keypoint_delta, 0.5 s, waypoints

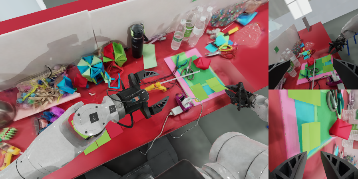R 550 834 418, -32 60 73, -23 -80 55, 24. L 90 479 247, 82 25 51, 39 40 -83, 89. Camera 892, 0 90 44, 100 0 0

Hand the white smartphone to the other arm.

R469408483488553431469479513 L500500500502501496498498503
